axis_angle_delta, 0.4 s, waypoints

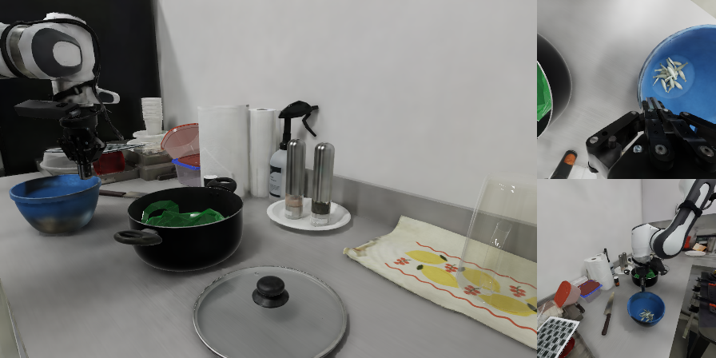R 467 253 142, -3 1 -100, -47 88 2, 3. Camera 239 -596 368, 68 68 -29, 71 -70 2

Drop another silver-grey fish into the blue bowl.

position: -3.4 4.7 -3.1; rotation: -0.04 -0.12 -0.99 14.7; gripper: 0.0
